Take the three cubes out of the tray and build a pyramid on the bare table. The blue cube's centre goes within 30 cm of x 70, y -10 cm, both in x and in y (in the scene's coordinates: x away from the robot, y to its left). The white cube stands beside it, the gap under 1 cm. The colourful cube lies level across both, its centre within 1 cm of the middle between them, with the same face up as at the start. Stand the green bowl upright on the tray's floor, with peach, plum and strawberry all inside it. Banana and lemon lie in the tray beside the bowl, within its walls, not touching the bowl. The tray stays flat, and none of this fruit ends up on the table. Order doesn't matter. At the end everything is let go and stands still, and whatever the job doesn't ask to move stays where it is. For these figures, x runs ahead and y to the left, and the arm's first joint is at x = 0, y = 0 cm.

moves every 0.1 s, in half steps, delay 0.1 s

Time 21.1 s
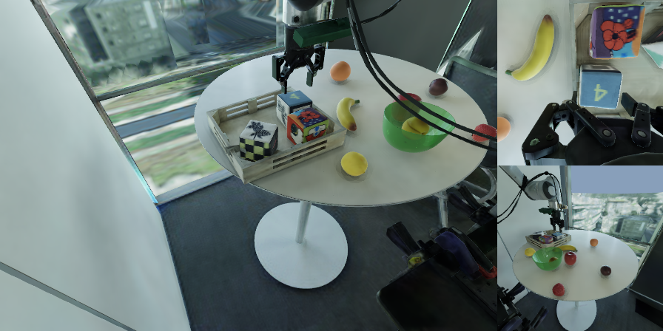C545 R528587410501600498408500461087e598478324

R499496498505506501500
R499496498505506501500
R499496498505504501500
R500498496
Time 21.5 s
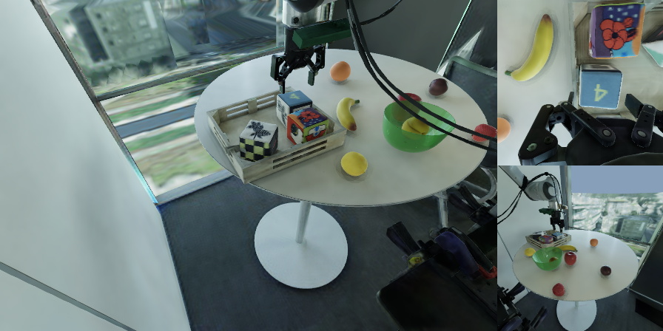C545 R527587411500600499407500462088e598478324

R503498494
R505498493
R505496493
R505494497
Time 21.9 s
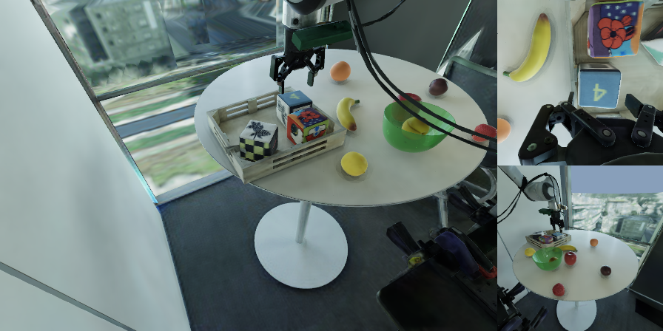C545 R527587410500600499407500463088e598478323

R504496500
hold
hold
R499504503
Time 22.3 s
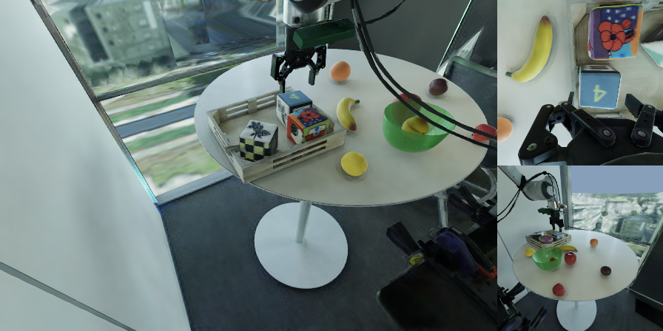C545 R528587410500600500407500463088e598477323

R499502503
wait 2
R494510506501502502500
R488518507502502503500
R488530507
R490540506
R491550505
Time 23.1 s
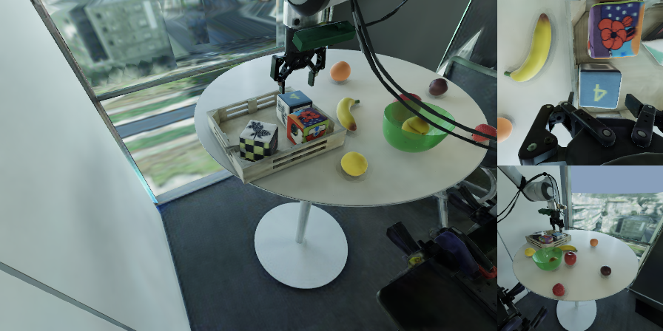C545 R527589410499600501407500463088e598477323

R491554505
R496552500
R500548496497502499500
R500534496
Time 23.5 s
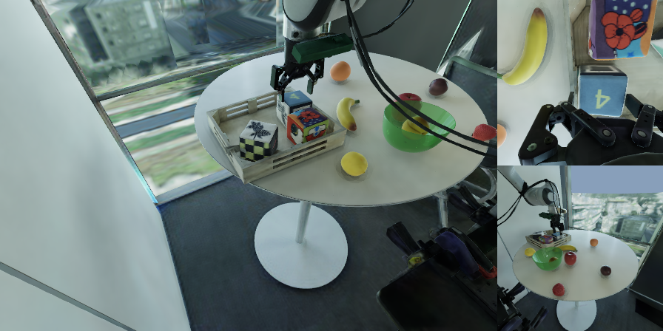C545 R527595410500600501407500463088e597479324

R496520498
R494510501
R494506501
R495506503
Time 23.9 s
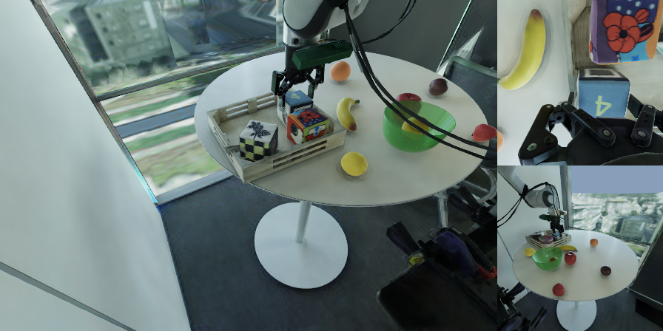C545 R528597409500600500407500464088e597480325

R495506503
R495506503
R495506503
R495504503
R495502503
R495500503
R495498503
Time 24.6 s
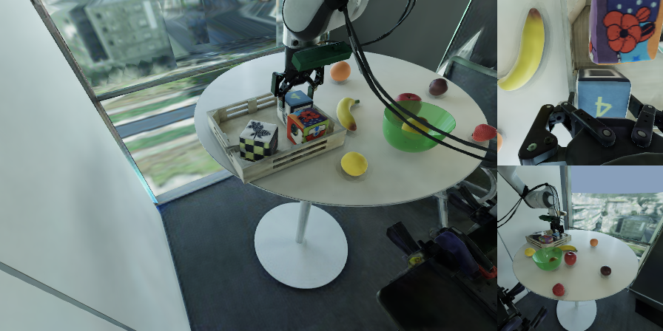C545 R528598409500600500407500464088e596481325

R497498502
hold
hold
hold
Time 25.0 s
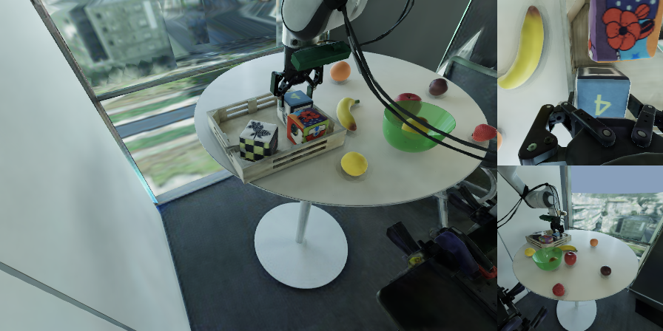C545 R527598410500600501407500464088e596481325

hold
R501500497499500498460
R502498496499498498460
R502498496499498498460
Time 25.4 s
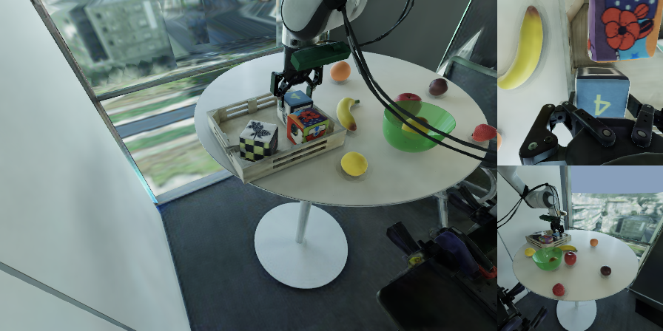C545 R527598410500600501407500464075e596481325

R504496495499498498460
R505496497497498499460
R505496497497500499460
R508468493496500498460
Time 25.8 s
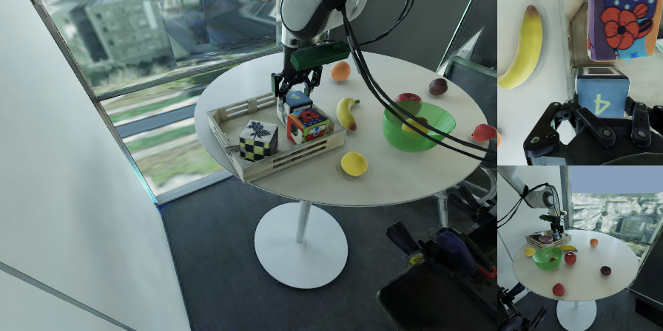C545 R527598410500600501407500464073e596481325

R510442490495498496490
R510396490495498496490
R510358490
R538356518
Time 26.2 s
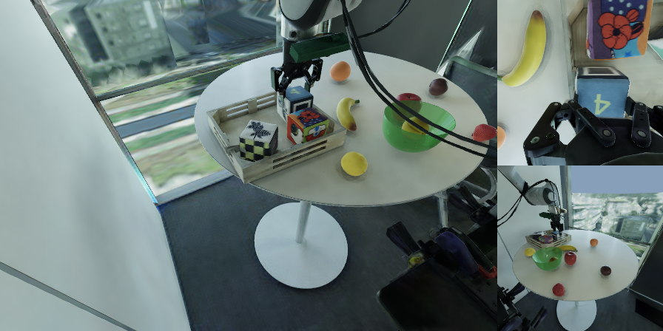C545 R527586410501600499407500465073e598478324

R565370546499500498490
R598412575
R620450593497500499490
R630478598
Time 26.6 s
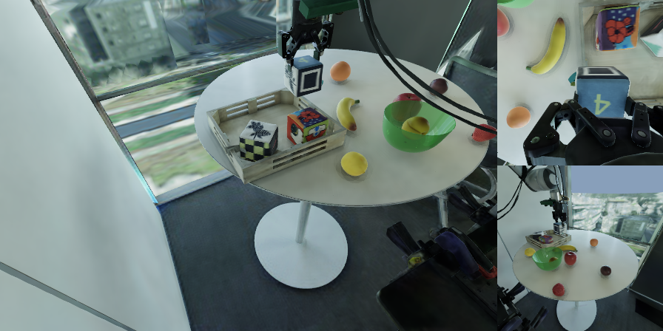C545 R536572420502600500406502467073e602475323

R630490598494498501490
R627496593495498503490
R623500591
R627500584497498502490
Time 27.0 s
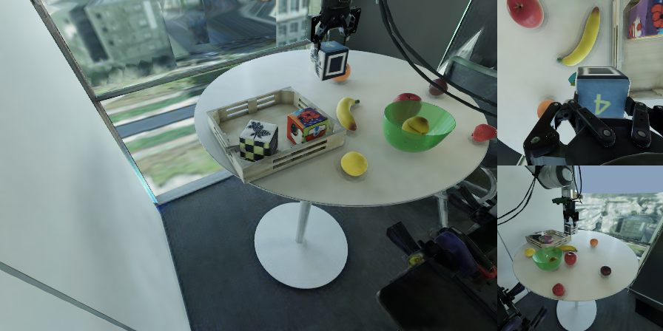C545 R557571434501600500405501469073e608476329

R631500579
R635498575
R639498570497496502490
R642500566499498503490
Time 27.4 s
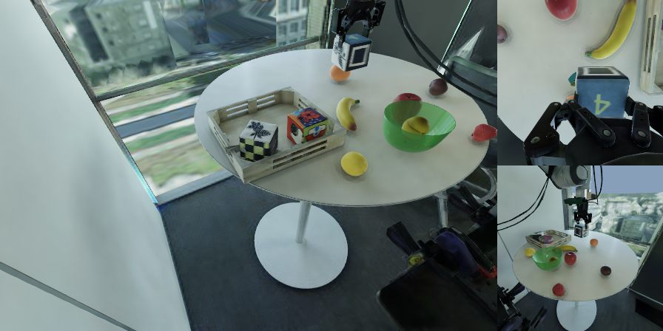C545 R578571446502600499404501470073e614479334

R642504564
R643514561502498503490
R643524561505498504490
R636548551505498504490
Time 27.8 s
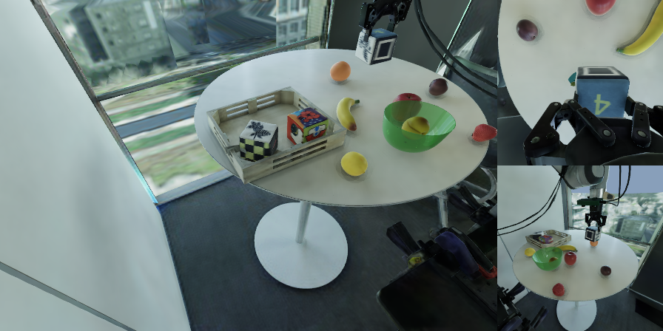C545 R600573455501600500404501472073e620482338

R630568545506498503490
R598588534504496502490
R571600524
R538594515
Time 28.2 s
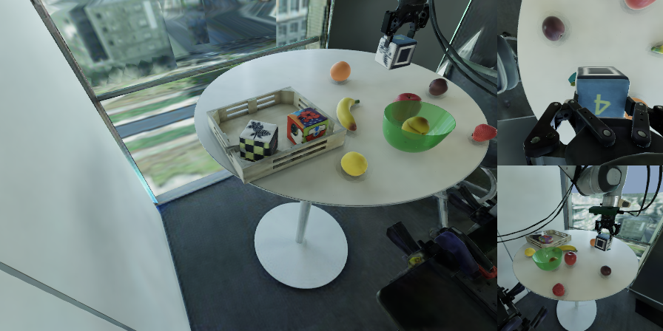C545 R617584459501600500404501474073e625486342

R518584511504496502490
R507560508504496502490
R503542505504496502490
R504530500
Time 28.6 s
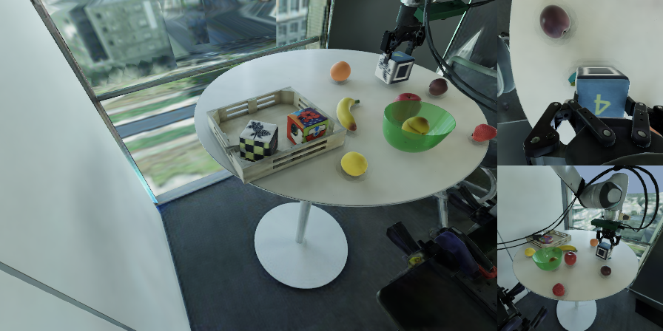C545 R619596460501600500404501474073e626491346

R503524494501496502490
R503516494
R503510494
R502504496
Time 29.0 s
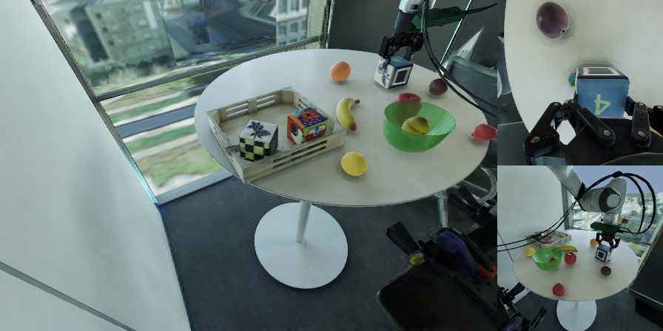C545 R619598459501600499404501474073e625492346

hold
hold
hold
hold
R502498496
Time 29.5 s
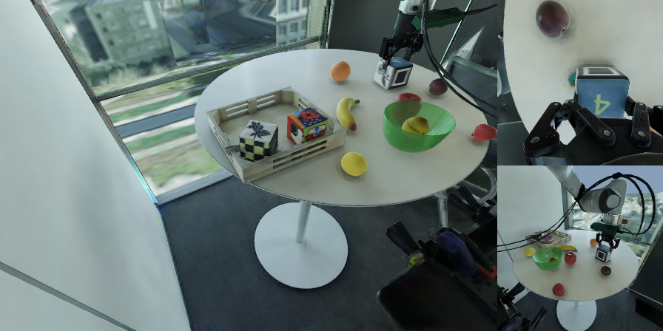C545 R619599460501600500404501473073e625492346

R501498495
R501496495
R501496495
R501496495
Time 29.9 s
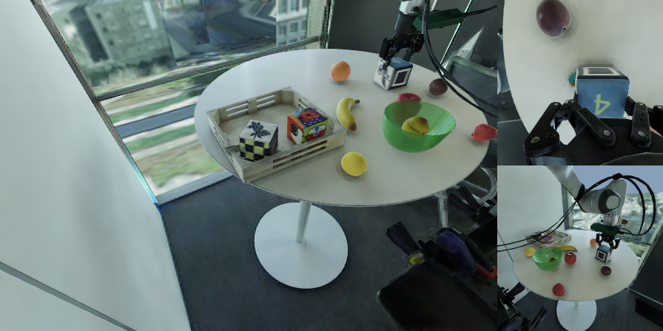C545 R620599460501600500404501472073e626492346

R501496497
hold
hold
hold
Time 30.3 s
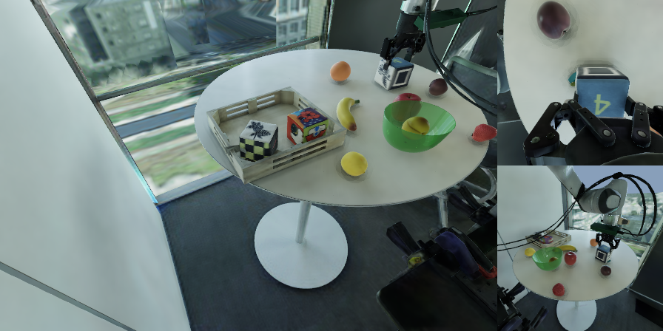C545 R620599459500600500404500472073e626491346

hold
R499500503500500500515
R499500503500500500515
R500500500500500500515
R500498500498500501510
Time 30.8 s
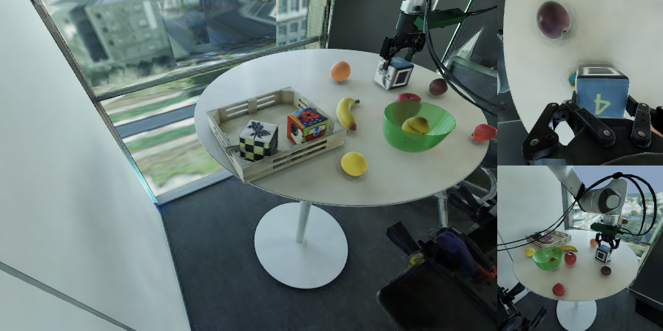C545 R620599459500600500404500472087e626491346

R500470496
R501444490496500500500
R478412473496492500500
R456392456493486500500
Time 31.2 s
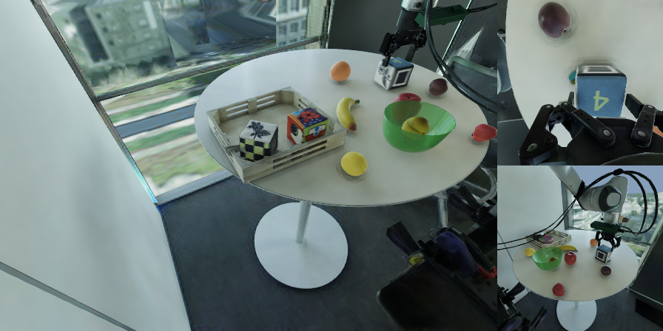C545 R619594459500600501404500471088e626488344

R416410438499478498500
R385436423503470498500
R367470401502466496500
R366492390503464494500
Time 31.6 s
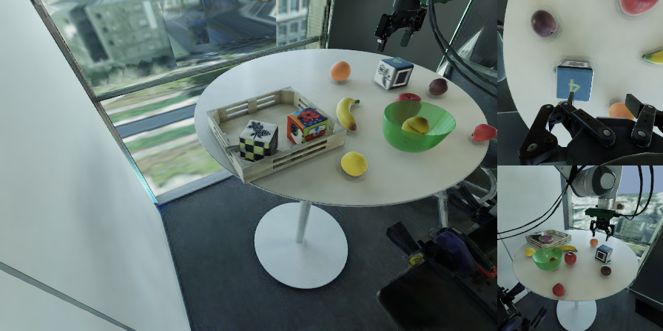C545 R602581452496600501408497460088e623480337

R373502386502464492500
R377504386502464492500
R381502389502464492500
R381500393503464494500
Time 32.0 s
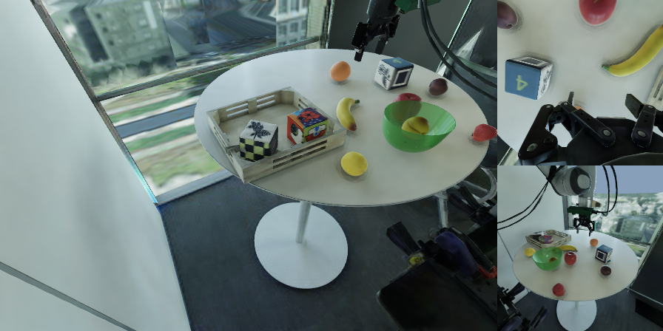C545 R579581435496600500417497444088e618472329

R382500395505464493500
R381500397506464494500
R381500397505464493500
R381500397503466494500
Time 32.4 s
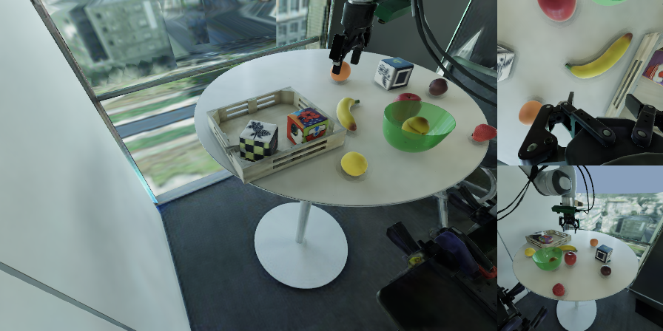C545 R558581419497600499429497430088e613468322

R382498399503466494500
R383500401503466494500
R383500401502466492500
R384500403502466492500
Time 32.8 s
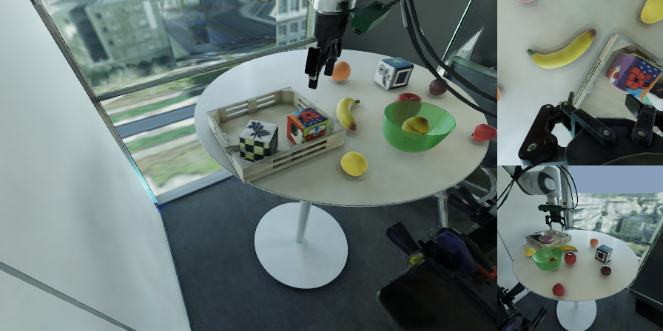C545 R537581401497600498443497418088e608467317

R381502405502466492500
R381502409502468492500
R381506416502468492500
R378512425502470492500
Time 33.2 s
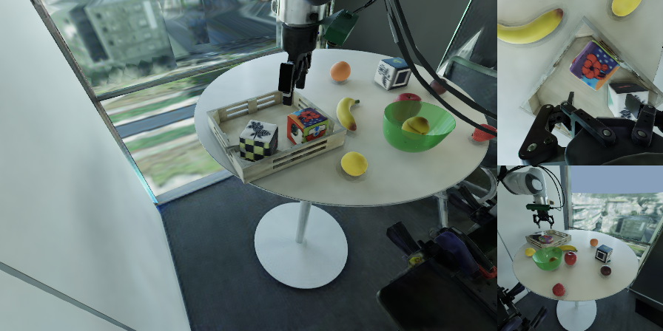C545 R515580382497600498461497408088e602468313

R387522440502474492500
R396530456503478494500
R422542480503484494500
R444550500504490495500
